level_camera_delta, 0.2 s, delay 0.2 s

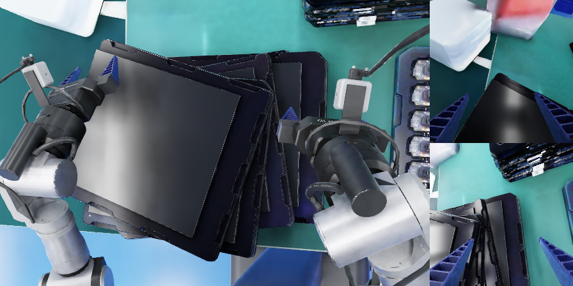R -48 732 69, -26 79 56, 92 37 -10, 103. L -507 742 186, 0 56 83, 97 -19 13, 103. Camera 924, -31 95 3, 95 31 0

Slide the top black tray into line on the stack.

R474507470475519512500 L464502478480484488500
